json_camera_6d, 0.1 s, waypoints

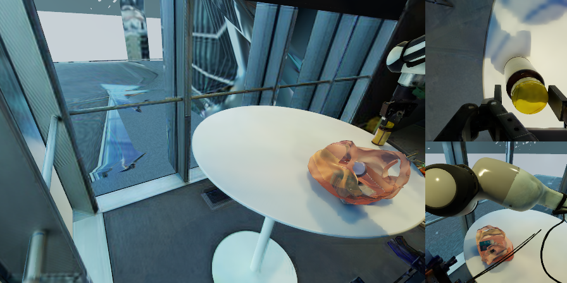R 768 -78 887, -5 86 51, -99 3 -14, 56. Camera 449, 6 -86 -51
{"arm": {"position": [0.768, -0.078, 0.887], "rotation": [0.138, 0.511, -0.848, -0.989, 0.027, -0.145], "gripper": 0.056}}

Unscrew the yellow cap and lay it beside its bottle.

{"arm": {"position": [0.764, -0.078, 0.888], "rotation": [0.142, 0.514, -0.846, -0.988, 0.024, -0.151], "gripper": 0.056}}
